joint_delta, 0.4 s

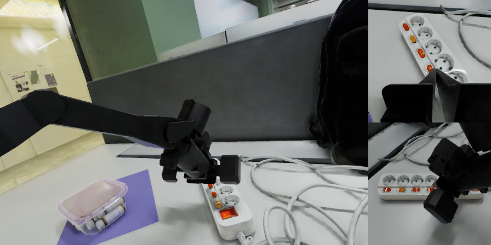R joints -11 135 104 -22 -11 -14, 586 -80 62, 62 8 -78, 12 -99 -1, 0. Camera 157 -328 351, 81 53 -24, 49 -84 -23

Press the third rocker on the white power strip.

R507519501517507509500
